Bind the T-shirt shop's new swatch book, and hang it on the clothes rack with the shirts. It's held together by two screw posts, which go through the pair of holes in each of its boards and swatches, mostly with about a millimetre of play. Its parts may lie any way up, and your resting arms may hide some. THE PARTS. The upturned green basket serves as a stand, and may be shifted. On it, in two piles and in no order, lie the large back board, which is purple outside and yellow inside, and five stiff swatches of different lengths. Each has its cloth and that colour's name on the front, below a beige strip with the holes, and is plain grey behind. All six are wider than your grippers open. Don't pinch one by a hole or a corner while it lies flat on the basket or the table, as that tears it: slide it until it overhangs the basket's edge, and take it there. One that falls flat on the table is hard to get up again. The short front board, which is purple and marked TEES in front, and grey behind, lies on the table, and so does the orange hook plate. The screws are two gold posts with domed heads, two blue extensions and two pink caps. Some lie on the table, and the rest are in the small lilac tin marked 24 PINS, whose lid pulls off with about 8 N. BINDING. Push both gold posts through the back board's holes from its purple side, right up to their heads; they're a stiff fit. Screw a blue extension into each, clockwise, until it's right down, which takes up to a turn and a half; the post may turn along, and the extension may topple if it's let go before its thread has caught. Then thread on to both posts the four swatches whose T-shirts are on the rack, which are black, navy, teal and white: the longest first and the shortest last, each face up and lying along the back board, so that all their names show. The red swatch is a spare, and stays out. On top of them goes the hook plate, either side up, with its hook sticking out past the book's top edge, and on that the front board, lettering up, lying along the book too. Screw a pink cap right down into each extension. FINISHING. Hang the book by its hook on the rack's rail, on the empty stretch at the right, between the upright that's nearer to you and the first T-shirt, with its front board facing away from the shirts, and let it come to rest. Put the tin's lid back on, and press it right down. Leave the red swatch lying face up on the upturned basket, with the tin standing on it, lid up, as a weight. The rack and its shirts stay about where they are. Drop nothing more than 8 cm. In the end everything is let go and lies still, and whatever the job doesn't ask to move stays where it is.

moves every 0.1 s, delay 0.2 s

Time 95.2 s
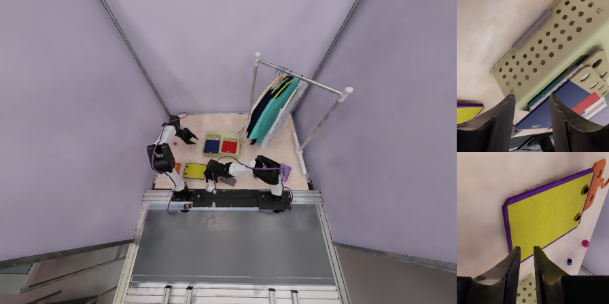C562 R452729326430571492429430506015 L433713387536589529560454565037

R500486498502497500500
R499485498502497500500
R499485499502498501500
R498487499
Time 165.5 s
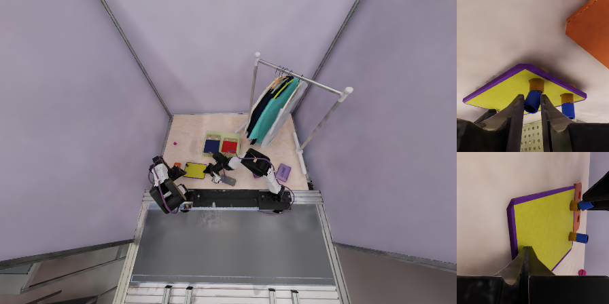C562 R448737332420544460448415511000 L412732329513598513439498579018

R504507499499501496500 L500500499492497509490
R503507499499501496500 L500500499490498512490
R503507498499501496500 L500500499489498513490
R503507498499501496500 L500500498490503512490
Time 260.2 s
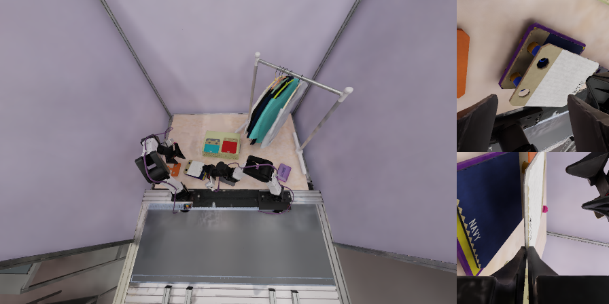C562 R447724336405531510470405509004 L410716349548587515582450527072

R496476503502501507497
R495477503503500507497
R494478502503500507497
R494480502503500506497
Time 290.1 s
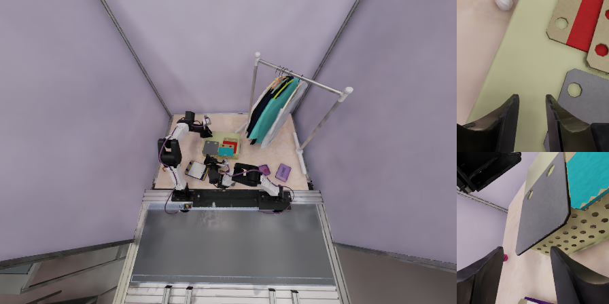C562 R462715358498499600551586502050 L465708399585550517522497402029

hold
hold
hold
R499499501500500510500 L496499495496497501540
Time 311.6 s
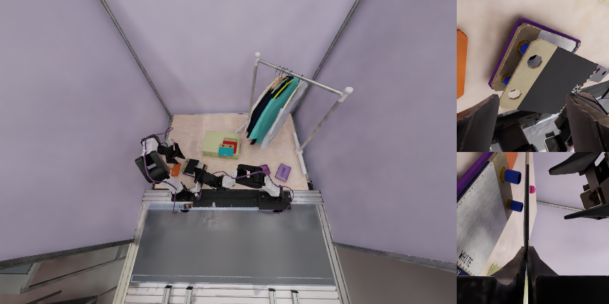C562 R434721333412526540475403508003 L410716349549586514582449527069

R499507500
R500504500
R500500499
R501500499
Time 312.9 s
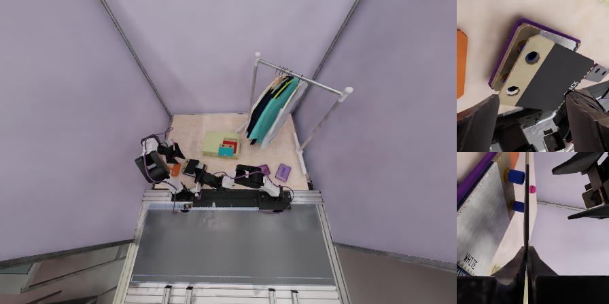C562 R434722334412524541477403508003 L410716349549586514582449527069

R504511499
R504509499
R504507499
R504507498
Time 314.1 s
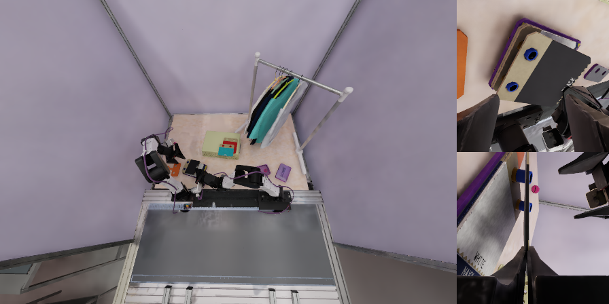C562 R434725333412525540477403508003 L410716349549586514582449527069

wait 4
R500500500500500501498
R499499500501500503498
R500503500501500503498
R500507500
R500505500500500502514
R500501500500500502511
R499496500500500502510
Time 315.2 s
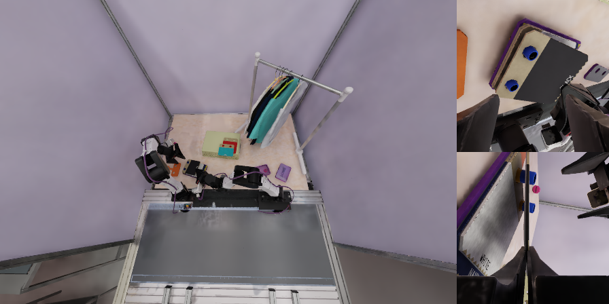C562 R435727333412524540477403507004 L410716349549586514582449527069

R498493500
R497493501
R497492501
R497497497498493501500
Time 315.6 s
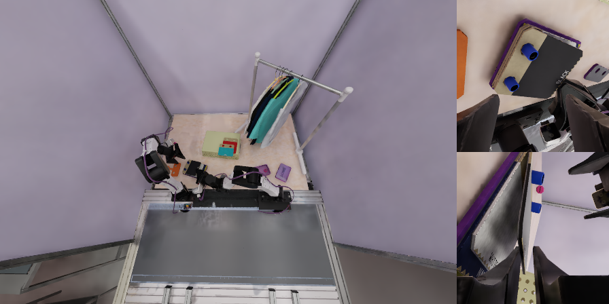C562 R435728333412525540476403508014 L410716349549586514582449527069

R496502492496486499500
R500508491492478495500
R503511491490473493500
R506511491488469490500
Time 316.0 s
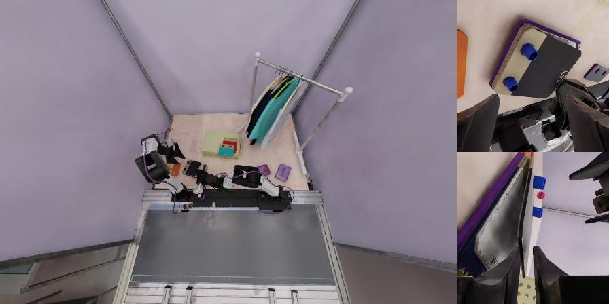C562 R435730332410526534475403508014 L410716349549586514582449527069

R507508490487468490500
R512512488485471485500
R517517486484474482500
R521513482485482477500
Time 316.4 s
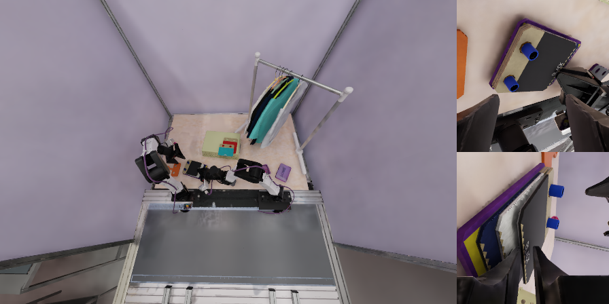C562 R437733334406533508468406511014 L410716349549586514582449527069

R525509480485488473500
R519485483490493479500
R510461487494495488500
R509445504502510499536
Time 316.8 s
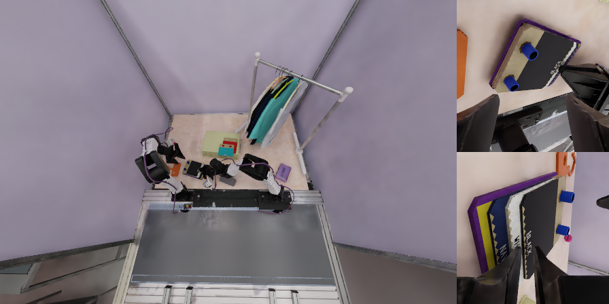C562 R441733334412546491453413515014 L410716349549586514582449527069

R509435519510523508536
R522446525513539513525
R534461525512549516500
R545474526509557521500
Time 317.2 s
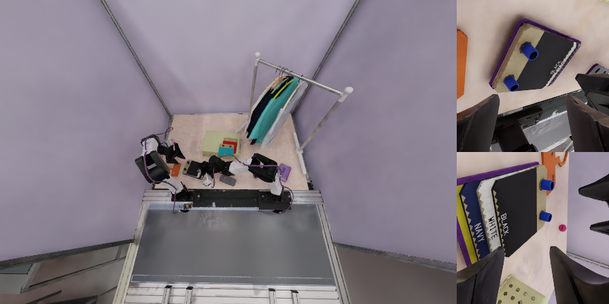C562 R444720335412547500453413517049 L410716349549586514582449527069

R551473531508562526500
R555470536506565533500
R558473536505566536500
R560484533503564537500
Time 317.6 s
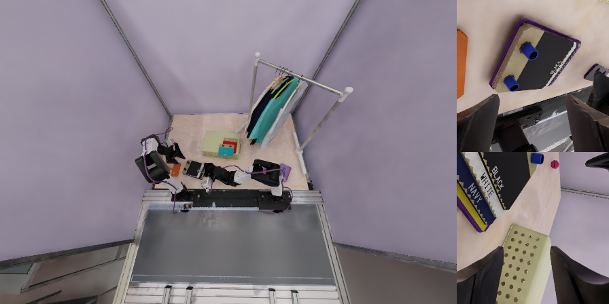C562 R455718339417535544473407523050 L410716349549586514582449527069

R562492529501562536500
R557491524500556535500
R550487520501550534500
R536484514501540531500
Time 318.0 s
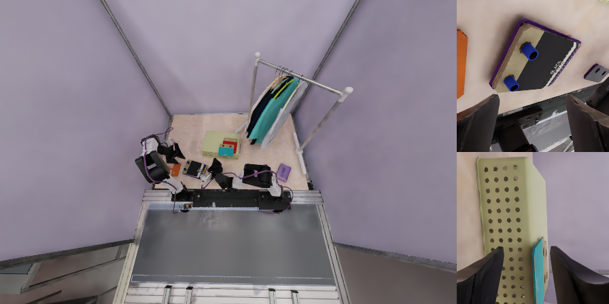C562 R470717348448513584512403522050 L410716349549586514582449527069

R528487510501531525500
R519492506500521517500
R512495504500514510500
R507497502500508506500
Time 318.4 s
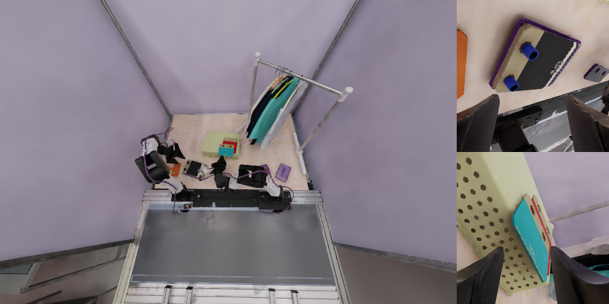C562 R479714352479501598541410510050 L410716349549586514582449527069

R503498501499505504500
R501498501499504503500
R500499501499503502500
hold
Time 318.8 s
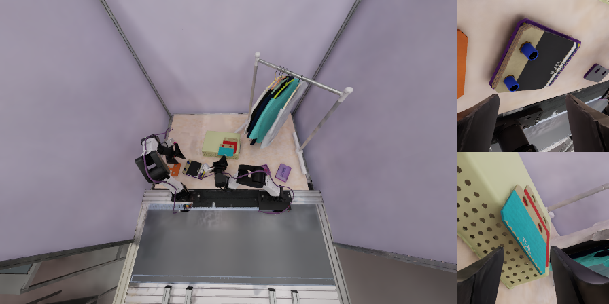C562 R482714353486500599547412507050 L410716349549586514582449527069

hold
hold
hold
hold
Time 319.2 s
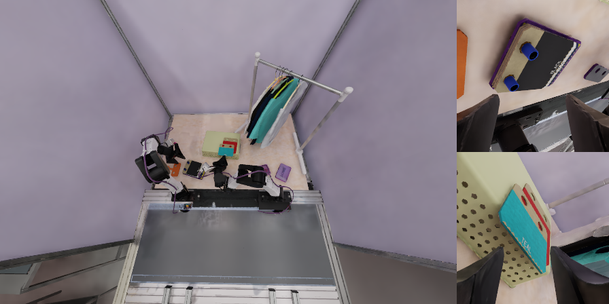C562 R482713353488500599549413506050 L410716349549586514582449527069

hold
R499498500
R500498500
R500498501502501494500
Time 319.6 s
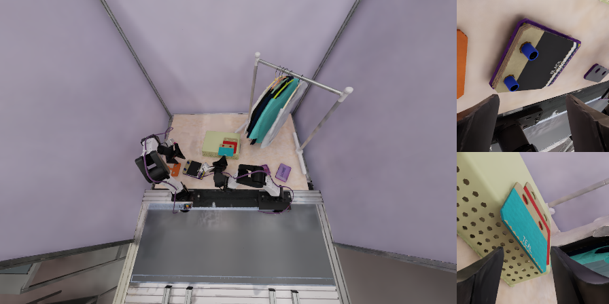C562 R482714353488501599548413506050 L410716349549586514582449527069

R500499502503501487500
R500501504504502478493
R501506505504503472493
R501509506504504468492
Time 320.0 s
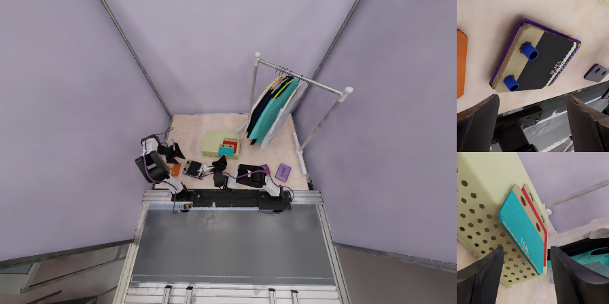C562 R481713353489500599544410505049 L410716349549586514582449527069

R501510506504504466500
R501508508504503470500
R502507509503502475500
R503503511502501483500
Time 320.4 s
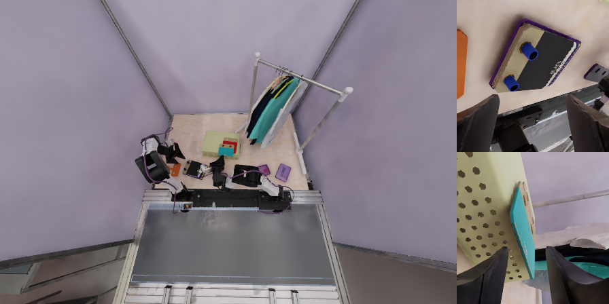C562 R481716355492500600517401501041 L410716349549586514582449527069

R502500513502500490500
R501499513501500495500
R500500512
R498502507
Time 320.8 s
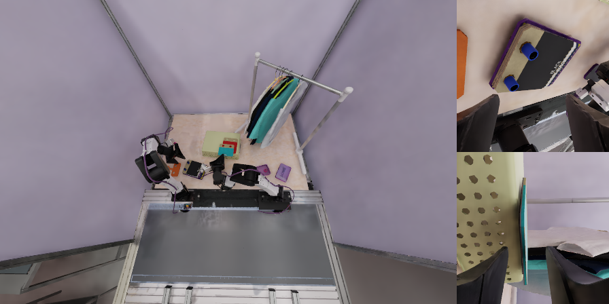C562 R483717359495500600500400500041 L410716349549586514582449527069

R496503503501497498500
R495502501501497498484
R495502499501496497484
R495501499500497498475
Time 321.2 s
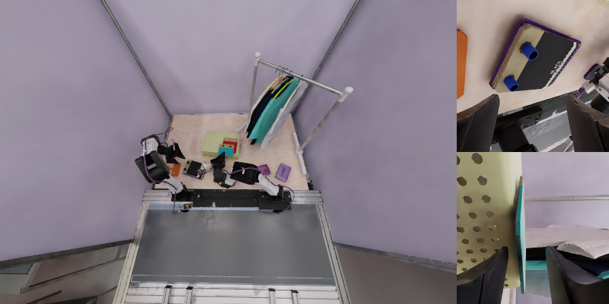C562 R484717362498499600500400499038 L410716349549586514582449527069

R496501499500497498485
R497500499500497498480
R497499499500498498489
R497499499500498498495
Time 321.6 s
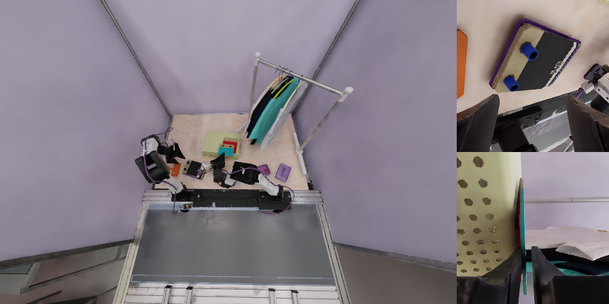C562 R483717362497499600500400499008 L410716349549586514582449527069

R498499499
R498499499
R498499499
R498499499
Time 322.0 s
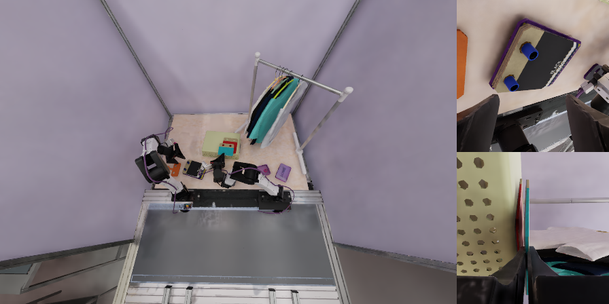C562 R483717362496499600500400499003 L410716349549586514582449527069

R498499499
hold
hold
hold
hold
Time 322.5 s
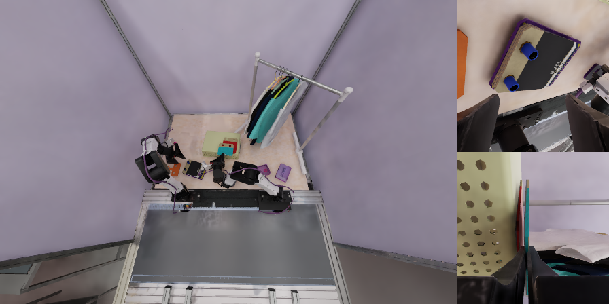C562 R483717362495499600498400499003 L410716349549586514582449527069

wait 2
R501495499
R501491499500500498497
R503480492500499500497
R505468485500497504497
R501469460499487506497
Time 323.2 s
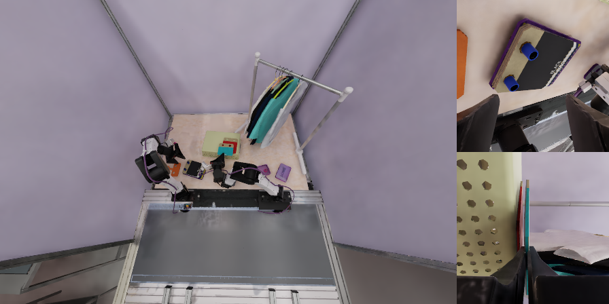C562 R483717362495500600496400499004 L410716349549586514582449527069

R495475438498478508497
R472494427494461502497
R450508426491449496497
R433516439488443492497
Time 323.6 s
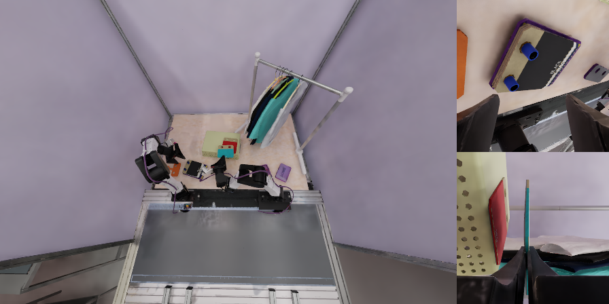C562 R483708349480500598498400500004 L410716349549586514582449527069

R425519448486441491497
R419519461485442492497
R417519469485442492497
R419514485487449494497
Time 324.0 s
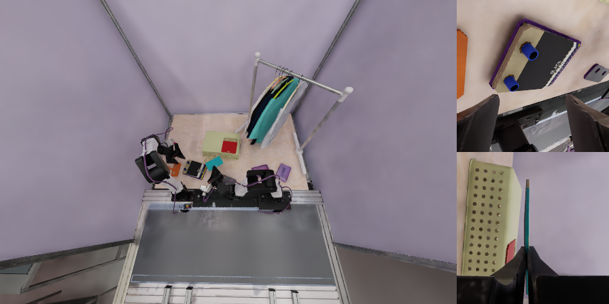C562 R465710330433512573488401505004 L410716349549586514582449527069

R423507498489457497497
R433506503493465499497
R443512504496470498497
R459518503498478498497
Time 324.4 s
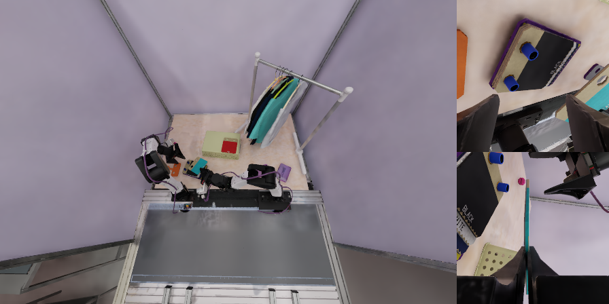C562 R443711329409522535480402510004 L410716349549586514582449527069

R469520504499484498497
R481520502500490499497
R488520501500494500497
R492512502500497501497
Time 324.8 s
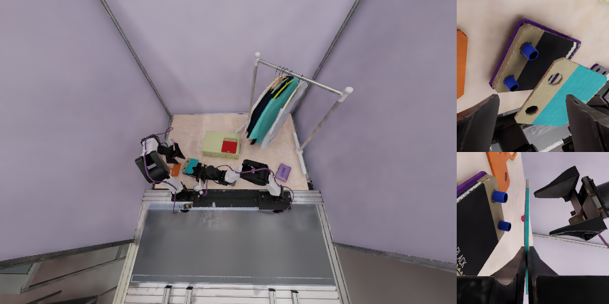C562 R432716331404526515475403508004 L410716349549586514582449527069

R493504504500499503497
R494496506501500504497
R494494507501501505497
R494494507501501505497
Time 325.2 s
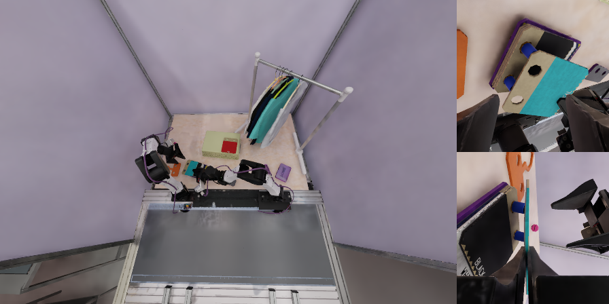C562 R431722330405529510472404508004 L410716349549586514582449527069

R494494508501501505497
R494494507501501504497
R496494504501501503497
R498495503
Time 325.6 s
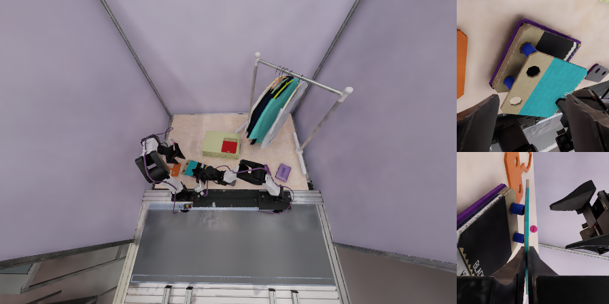C562 R430722330404528510473404508004 L410716349549586514582449527069

R499497501
hold
hold
R501502501
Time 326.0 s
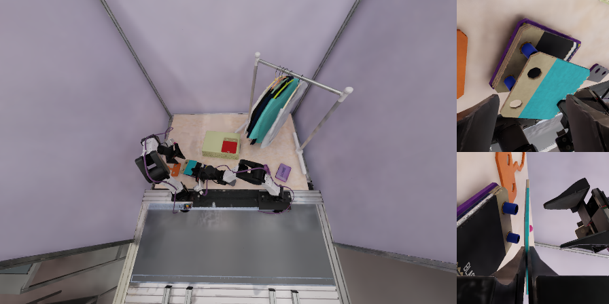C562 R429720331404525510476403507004 L410716349549586514582449527069

R501502501
R501502501
R501502501
R501502501
R501502500
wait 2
R501503503500501500497
R501504506500502500497
R501504506
R500503507500503500497
R500502508500504501497
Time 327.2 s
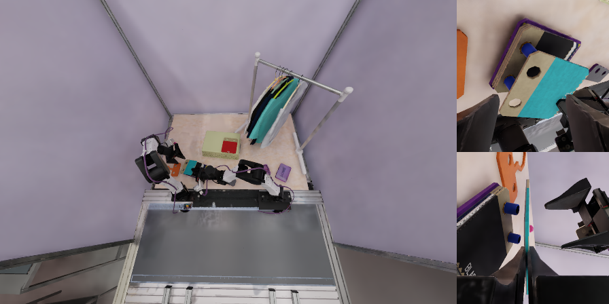C562 R429721331404526511475403507004 L410716349549586514582449527069

R499500506500504501497
R499499504500503501497
R499496503
R499496503
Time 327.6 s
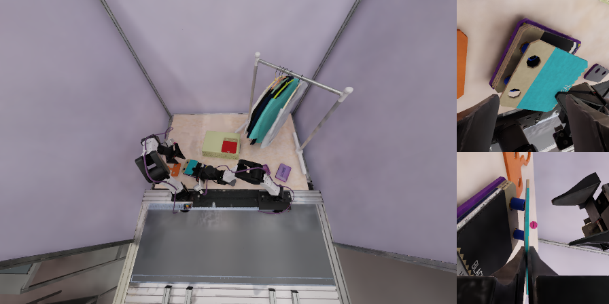C562 R429723333404526513474404508004 L410716349549586514582449527069

R499496502
R499497502
R499497501
R500498501
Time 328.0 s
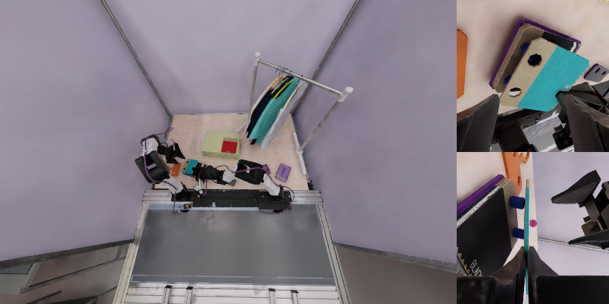C562 R429723333405526514475404508004 L410716349549586514582449527069

hold
hold
hold
R499499500
R499500501500500501497
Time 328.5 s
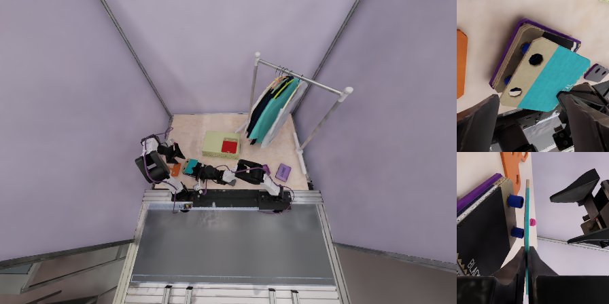C562 R429723334405526515475403508004 L410716349549586514582449527069

R499503501
R499505501
R499508500
R499508499
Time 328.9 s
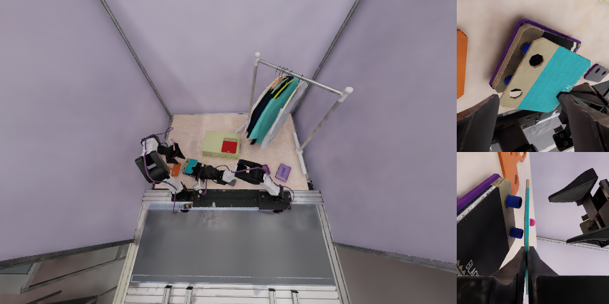C562 R429723334404525515476403508004 L410716349549586514582449527069

R499505499
hold
R500500500
R501500500
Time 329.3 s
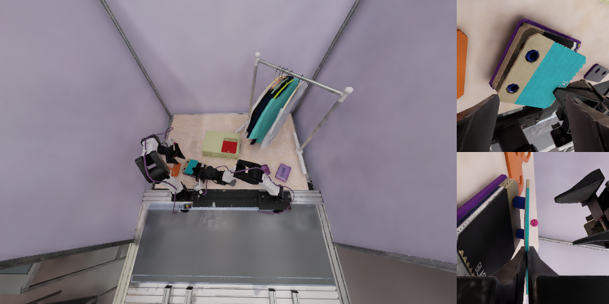C562 R429725334404525515476403508004 L410716349549586514582449527069

R502501499
R503501499
R504502498
R506503498
R505505498
